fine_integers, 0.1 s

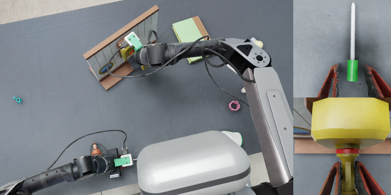R 554 5 195, 48 19 -85, 41 -91 2, 14. L 189 161 13, -3 -50 -87, -100 7 -1, 29. Camera 164 69 1029, 26 -7 -96, -25 -97 0
55394,456,19472,-28729,-6262,-8150,1387,18865,16112,1288,18545,-19909,5057,2928

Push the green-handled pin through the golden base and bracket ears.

55395,464,19487,-28737,-6258,-8142,0,18784,16006,924,18565,-19986,5004,2976
